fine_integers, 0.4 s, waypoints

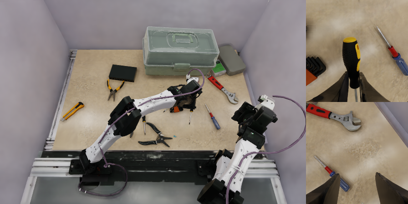R 212 -419 167, 78 -32 -54, -47 -87 -17, 55. L 309 -201 73, 41 -45 -79, -33 -88 33, 18. Camera -159 14 975, 48 -1 -88, 0 -100 1
21168,-41881,16730,25677,-7780,14603,5521,30934,-20114,7310,26115,-3290,6861,1841

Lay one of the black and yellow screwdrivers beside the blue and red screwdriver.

21168,-41881,16722,25688,-7783,14590,5528,30713,-20567,4619,26417,15,5857,0
